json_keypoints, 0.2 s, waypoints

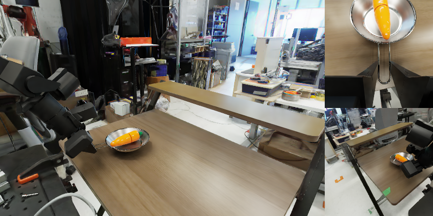R 433 158 41, 51 -11 -85, -15 -99 4, 19. Camera 290 -321 349, 60 70 -37, 76 -65 0
{"arm": {"points": [371.2, 171.8, 143.5, 435.8, 177.3, 40.6, 429.9, 139.2, 42.2]}}

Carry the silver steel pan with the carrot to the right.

{"arm": {"points": [371.4, 170.9, 146.4, 435.7, 171.2, 44.1, 431.6, 144.2, 45.1]}}
